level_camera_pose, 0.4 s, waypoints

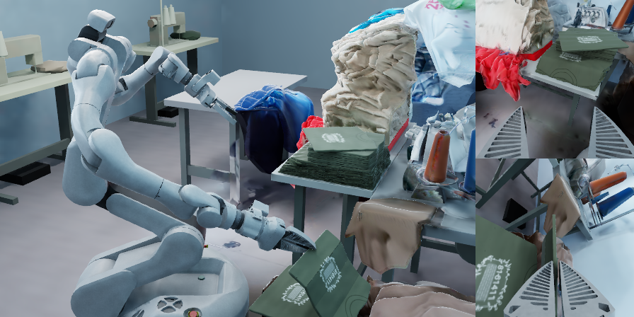R 216 806 1441, 88 45 16, 48 -84 -27, 9. L -16 624 2212, 76 65 -1, -2 1 -100, 119. Base. Camera 806, 0 34 94, 100 0 0
R554702610588545516548416473009 L496656803576565499498501400119 B500500500

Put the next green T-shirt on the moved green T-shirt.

R534720621593534513536409480000
